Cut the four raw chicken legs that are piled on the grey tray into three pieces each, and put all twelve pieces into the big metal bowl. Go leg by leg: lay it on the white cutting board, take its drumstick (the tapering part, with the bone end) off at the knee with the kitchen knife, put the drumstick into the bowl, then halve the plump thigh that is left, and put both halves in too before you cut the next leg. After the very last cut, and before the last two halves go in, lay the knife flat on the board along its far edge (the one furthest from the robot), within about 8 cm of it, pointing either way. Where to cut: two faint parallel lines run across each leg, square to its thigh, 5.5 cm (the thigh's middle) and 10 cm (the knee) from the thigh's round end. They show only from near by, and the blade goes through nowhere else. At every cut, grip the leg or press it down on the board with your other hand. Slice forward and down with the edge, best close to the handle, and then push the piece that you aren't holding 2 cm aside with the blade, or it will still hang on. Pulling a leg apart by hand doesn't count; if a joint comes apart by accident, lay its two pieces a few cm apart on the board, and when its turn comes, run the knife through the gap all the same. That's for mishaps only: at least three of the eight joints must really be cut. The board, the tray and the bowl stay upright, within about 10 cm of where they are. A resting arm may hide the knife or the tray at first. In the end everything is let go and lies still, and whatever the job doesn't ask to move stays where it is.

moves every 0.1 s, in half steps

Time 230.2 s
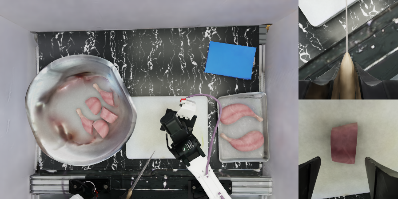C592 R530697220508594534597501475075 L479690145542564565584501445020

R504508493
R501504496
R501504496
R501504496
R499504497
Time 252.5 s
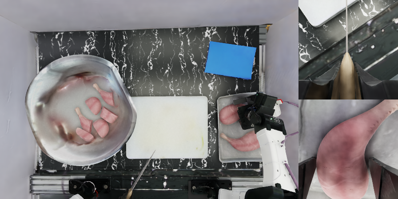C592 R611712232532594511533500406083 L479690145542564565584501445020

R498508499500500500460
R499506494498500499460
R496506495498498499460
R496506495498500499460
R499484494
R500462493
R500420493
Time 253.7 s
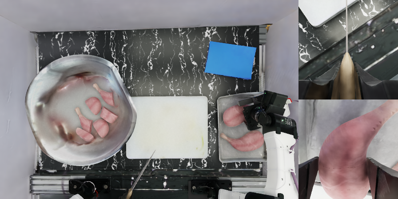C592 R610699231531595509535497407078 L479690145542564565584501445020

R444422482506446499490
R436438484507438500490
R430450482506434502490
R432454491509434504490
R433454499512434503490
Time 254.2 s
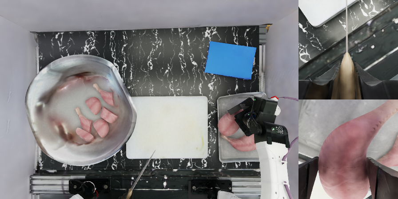C592 R599696226527595514563494422078 L479690145542564565584501445020

R434454502515432503490
R432454501517432504490
R431454502517432504490
R431452502516432505490
R432454505516432505490
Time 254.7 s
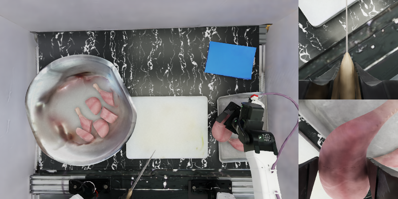C592 R588696223518596522586496449078 L479690145542564565584501445020

R431456502516432505490
R431458500516432505490
R429458499516432505490
R428458500516432505490
R427458502517432507490
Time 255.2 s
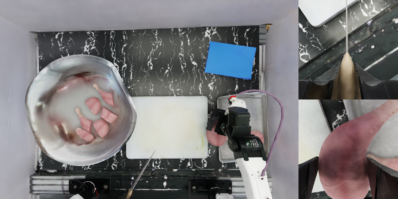C592 R577696219508596526598497482078 L479690145542564565584501445020

R427460502516432508490
R428460500516432508490
R428458500513432509490
R426460499513432509490
R425460498515432510490
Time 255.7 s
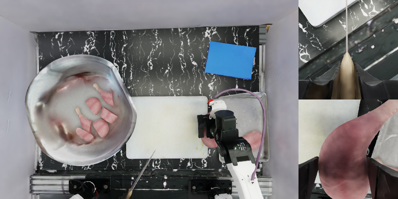C592 R566696217497596526598498518078 L479690145542564565584501445020

R425460494515432510490
R425460494514432512490
R425458494514432512490
R424460495512432511490
R423460492512432511490
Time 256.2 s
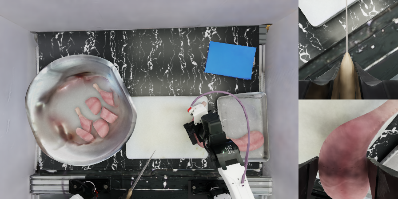C592 R555696214487596523586500551078 L479690145542564565584501445020

R423462490511432512490
R427470490510432514490
R433476492508432513490
R440490494507432512490
R442504493507432512490
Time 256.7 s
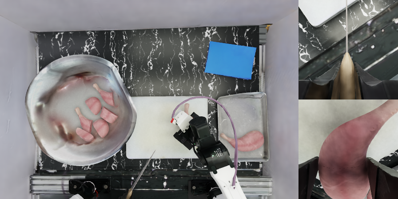C592 R546697211478596518563500578078 L479690145542564565584501445020

R448520495504430512490
R453530495504432512490
R460518502506446513490
R462512506507462514490
R463506512509474516490
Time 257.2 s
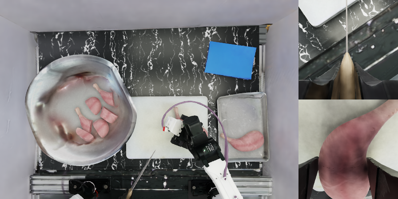C592 R544705209475596509540502592078 L479690145542564565584501445020

R463506512509482516490
R467504510506484513490
R468500508506486513490
R469496511506488513490
R470498509506490513490
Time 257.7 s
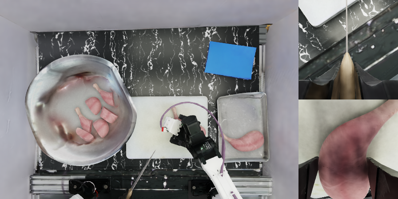C592 R543709210474596509537501593078 L479690145542564565584501445020

R471500507504490515490
R472504506503490514490
R474500502501490513490
R474496502501490513490
R474492502501490513490
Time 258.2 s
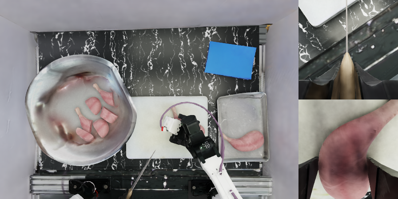C592 R542710210473596510537500593078 L479690145542564565584501445020

R474492502501490513490
R476492501501490513490
R474492502501490513490
R476492501501490513490
R476492501501492513490
R477492502501494510490
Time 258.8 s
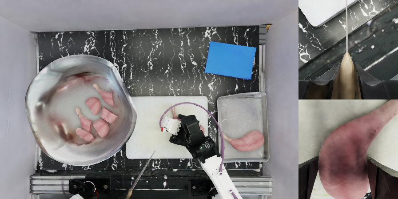C592 R542710210472596510535500594078 L479690145542564565584501445020

R480492501501494510490
R480492501501496510490
R480492501501496510490
R482492502502496508490
R482492502502496508490
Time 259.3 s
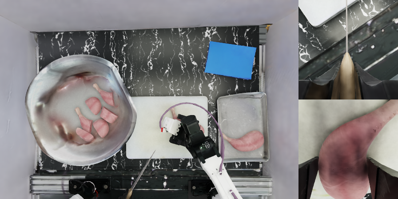C592 R542710210472595510534501594078 L479690145542564565584501445020

R482492502500498507490
R483492503500498507490
R484492502500498507490
R493494503
R505496503
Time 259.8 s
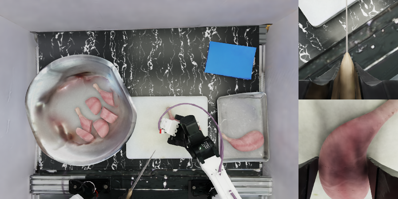C592 R537710210464593508531503595078 L479690145542564565584501445020

R515498503500504493490
R518498505501506491490
R519500503502506489490
R519500503502506489490
R519500503502504489514
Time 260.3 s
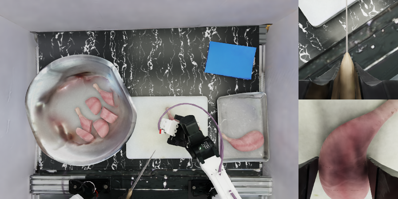C592 R537709210464593508530503595078 L479690145542564565584501445020

R519500503501504491511
R517500504501504491510
R514502500500504493500
R514506493497504493500
R513506494499502494500
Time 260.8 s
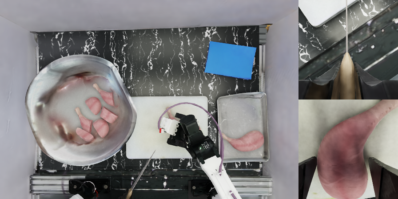C592 R538709211466594510532502595088 L479690145542564565584501445020

R511506495
R508484496
R506464494
R506436494
R500412500
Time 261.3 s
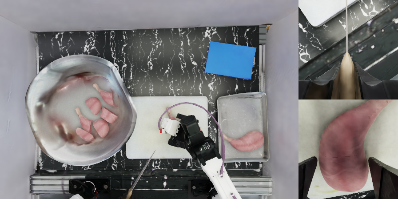C592 R540705210470595509533501595088 L479690145542564565584501445020

R498426499497514505500
R500456493488528507500
R503486488481542507500
R506500487478550507500
R503498495480556508500
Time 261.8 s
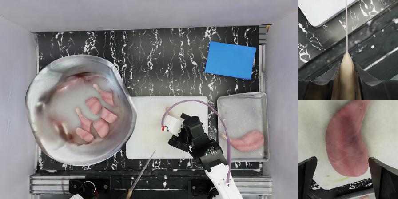C592 R540697210470595511547505588088 L479690145542564565584501445020

R502498501480556508500
R499498502480558508460
R499500504480558508460
R500506500479558510460
R502508501477558509460
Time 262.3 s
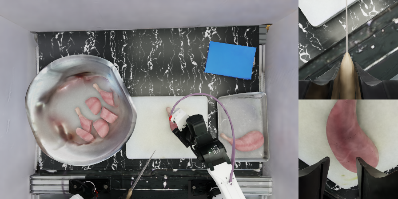C592 R541696210471595512572514568038 L479690145542564565584501445020

R502506501477558509460 L514498514502498501490
R499508502477558509470 L527496528502496501490
R499506502480552508491 L548492546503494499490
R496506502483548508500 L565490557501492498490
R498504503484544509500 L578484559501496496490
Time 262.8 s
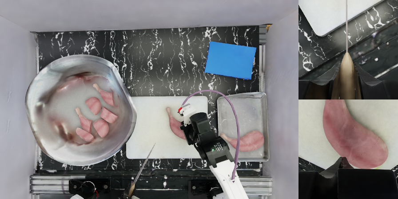C592 R541696209472595512588521542000 L483690153536563569587505451020

R498506503486542507500 L587480557500498493490
R501506503486540507500 L589478557501500491490
R501508503484538506500 L591478558501500491490
R499508502487530506500 L578482542500502493490
R500510500487530506500 L578480545499502490490
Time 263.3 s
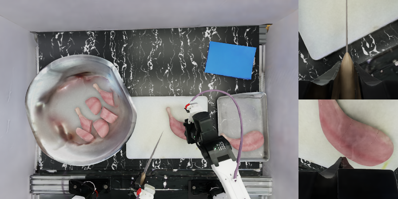C592 R541696209472595512594525522000 L495689165531562572590506456020

R499508502487532506500 L581480549499500490490
R502510501486534507500 L585478561499496490490
R502510501487528506500 L575480550501498488490
R503510499487530506500 L575480550501498488490
R501512498484530506500 L576480552501498488490
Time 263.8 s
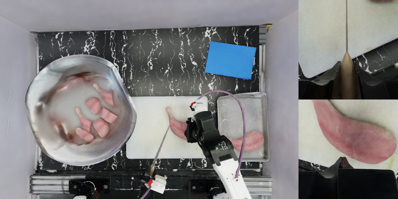C592 R542696210473595513596527505000 L505687174528561574591506460020

R502512497484534506500 L585476564501496488490
R502512497484528506500 L574480554501498488490
R501514496484528506500 L567492547501500488490
R502514494484528506500 L562502541499502490490
R502514494484526506500 L563508539499502490490
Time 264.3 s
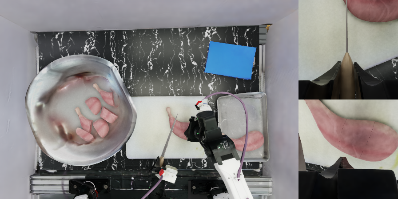C592 R542696210473595513595528489000 L514688184526560576593506464020

R502516494485524504500 L561508538501502488490
R501516491487522506500 L554502534501502488490
R501516491488516504500 L547494524502502487490
R501516491488516504500 L543492522500502486490
R502518489488516504500 L538494518500502486490
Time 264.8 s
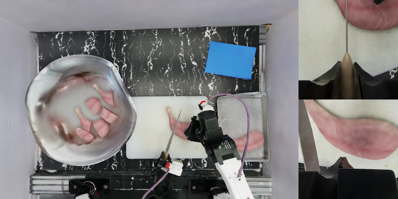C592 R542695211473595513593529479000 L519691188525560576593507464020

R504518491488516504500 L537498520499504487490
R505518489488516504500 L537500520501504488490
R505518489488516504500 L538500518501504488490
R505518489488516504500 L538498518501504488490
R503518488488512504500 L536494514499502487490
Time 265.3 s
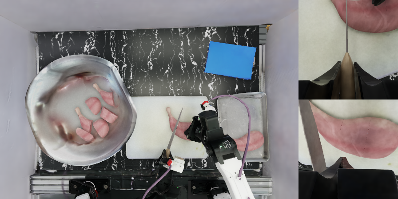C592 R542696211474596513591529471000 L521694189525560576593507464020

R502516489491508503500 L532490514499502487490
R502516489491506503500 L528486512499502487490
R503516488491504503500 L525486509499502487490
R503516488491504503500 L525486509499502487490
R502516489492502504500 L525486509499502487490
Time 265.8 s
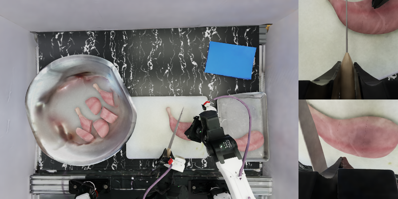C592 R543696210474596512590528468000 L522693190526559576593506464020

R498512492493502503500 L523488508499502490490
R495508497 L518492505500502493490
R496502499 L509498501
R497500501
R497498501
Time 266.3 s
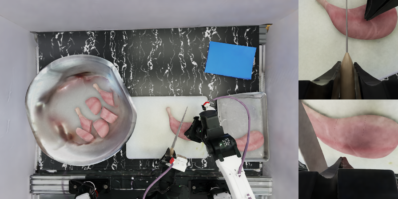C592 R543698209473596509590529467000 L525692191529558576593501463020

L496502499
L496502499
L496502499
L496502499
L496502499
L496502499
L496502499
L496502499
R505510503502492501500 L507506500502496501490
R510520507502488501500 L516510498503494499490
R510522507502486501500 L517510499503494499490
R511528505500488500500 L523506498506492499490
R509526504500492500500 L523496501508488496490
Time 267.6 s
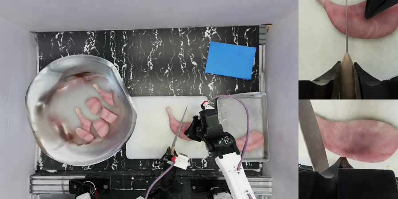C592 R543700209473596508591529470000 L527695191527559576593503464020

R507524504502494501500 L526490500509488494490
R507520504 L521492497508488496490
R507522504 L512498496507490497490
R506522506 L507502497506492499490
R504526505 L504506498506492499490
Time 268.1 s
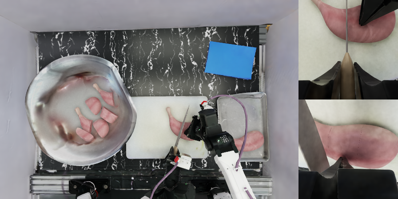C592 R543703209472596508591529471000 L530696191526557578594502467020

R504520505 L504502498506494499490
R504518505 L504498498506494499490
R504518505 L506494499504494498490
R504518505 L506494499505494496490
R504518505 L506492499505496496490
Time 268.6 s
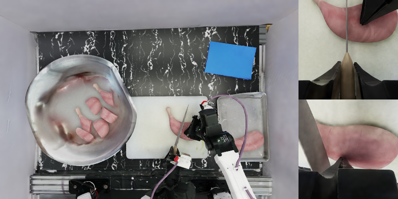C592 R543703209471596508591530471000 L530697191525557578595503468020

R504518505 L504492498506496499490
R504518505 L504492498504496498490
R504518505 L506494499
R504518505 L503496499
R504518505
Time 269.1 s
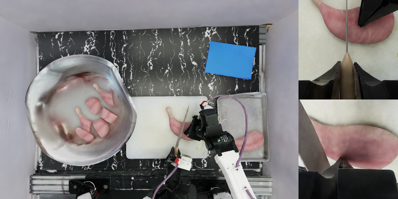C592 R543703209471595508591530471000 L531696191524555580595501470020

R504518505
R504518505
R504518505
R504518505
R504518505 L498510499
R504516505 L498518499
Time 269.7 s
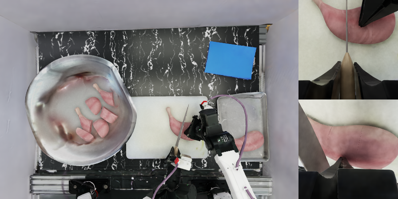C592 R543703209471595508591530471000 L530696191524555580595502470020

R504518505 L499524502
R504518505 L498530503
R504518505 L499530509
R504518505 L498532513
R504518505 L497536515
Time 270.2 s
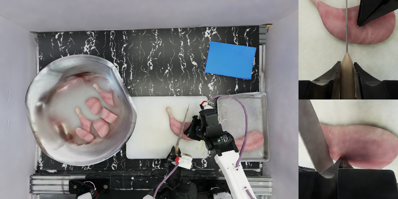C592 R543703209471595508591530471000 L532699192524555580595501470020

R504518505 L496538517
R504518505 L495534516
R504518505 L495532516
R504518505 L495532516
R504518505 L496534517
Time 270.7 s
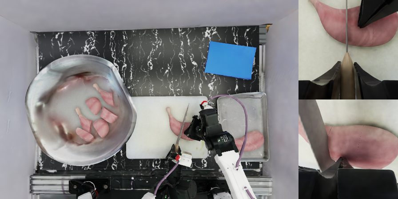C592 R543703209471595508591530471000 L532700193524554581595502470020

R504516505 L495538518
R504516505 L496542521
R504518505 L497544522
R504518505 L496544521
R504518505 L495542518
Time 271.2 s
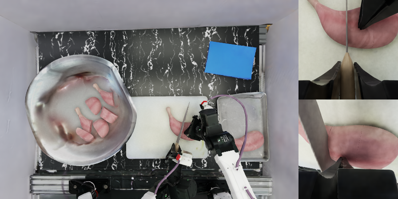C592 R543703209471595508591530471000 L532701194523553581595504470020

R504518505 L495542518494502498490
R504518505 L495542516494502498490
R504516505 L495540516494502498490
R504518505 L495540516494502498490
R504518505 L494540513493502500490
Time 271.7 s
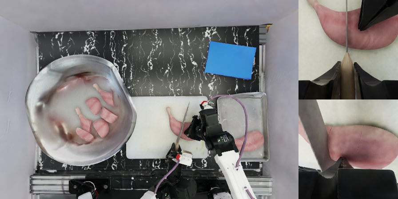C592 R543703209471595508591530471000 L532701194524553582595503470020

R504518505 L494540513493502500490
R504518505 L495538511493502500490
R504518505 L493536510493502500490
R504518505 L494536508491502499490
R504518505 L493534507490502501490
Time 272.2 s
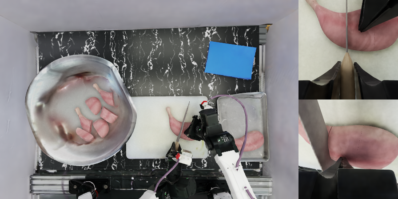C592 R543703209471595508591530471000 L532702195524552582595503470020

R504518505 L493534507492502502490
R504518505 L494534506492502502490
R504516505 L492532504492502502490
R504518505 L492520497493502503490
R504518505 L491508492
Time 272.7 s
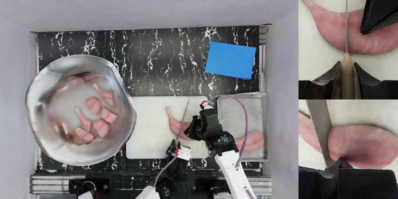C592 R544703209471595508591530471000 L533705198525554581596501470020

R504518505 L491508489497502505490
R504518505 L491508489497502505490
R504518505 L491508489497502505490
R504518505 L489506491497502505490
R504518505 L489506491497502505490
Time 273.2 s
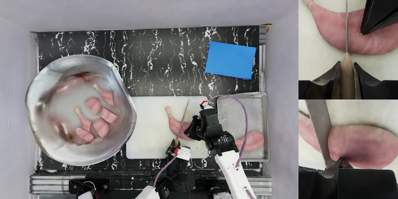C592 R544703209471595508591530471000 L533705198525553581596500471020

R504518505 L489506491497502508490
R504518505 L489506491497502508490
R504518505 L490504493498502506490
R505518503 L492504494498502506490
R505518503 L492504494498502506490
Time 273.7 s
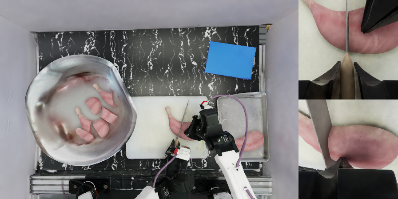C592 R544703209471595508591530471000 L532705197526554580595499470020

R504518505 L495504497
R504518505 L495504497
R504518505 L497504498
R504518505 L496504499
R504518505 L496504499
R504518505 L496504499
R504518505 L496504499
R504518505 L496504499
R504518505 L494504501
R504518505 L496504499
R504518505 L497504501
R504518505 L493494500
R504518505 L490484501
R504518505 L483484503
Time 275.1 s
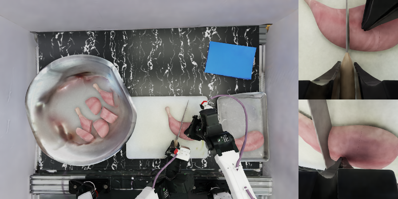C592 R543703209471595508591530471000 L531705196525556579595501469020

R505518503 L481484507
R505518503 L482482512
R505518503 L488482514504500493490
R505518503 L490482519506498492490
R505518503 L492480523507498490490
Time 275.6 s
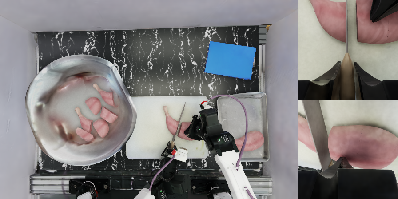C592 R543703209470595508591531471000 L527705195524558578594505467020

R505518503 L492480526505496489490
R505518503 L496480528505496489490
R505518503 L501480527506496487490
R505518503 L506480528506496487490
R505518503 L507480526506496487490
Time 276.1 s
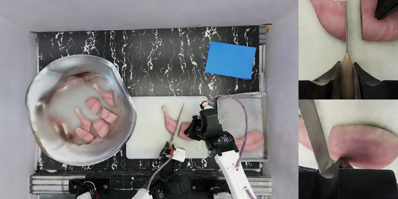C592 R543703209470595508591531471000 L525705195524558577594505467020

R505518503 L508480527506496487490
R505518503 L508480527506496487490
R505518503 L508480524506494487490
R505518503 L510482521506496487490
R505518503 L514482514506496487490
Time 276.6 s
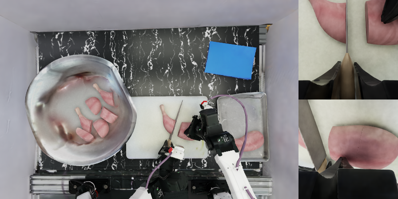C592 R543703209470595508591531471000 L524705197523559578594506468020

R505516503 L518482509506498487490
R505518503 L519482508505498489490
R505518503 L519482508505498489490
R505518503 L517482507505498489490
R505518503 L518482505505498489490
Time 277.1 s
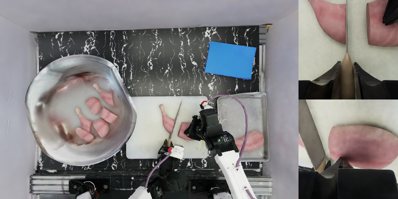C592 R543703209470595508591531471000 L523705197523558578595505468020

R505518503 L519482503505498489490
R505518503 L518482502504500491490
R505518503 L517484504506500492490
R505518503 L513486502504500493490
R505518503 L512488501
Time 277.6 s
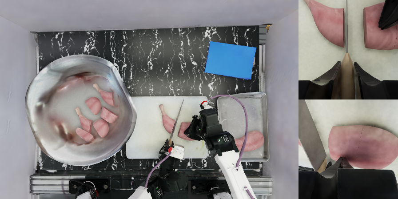C592 R543703209470595508591531471000 L525704198525556579595502468020

R505518503 L507492500
R505518503 L504494498
R505518503 L503494499
R505518503 L503496499
R505516503 L502496501
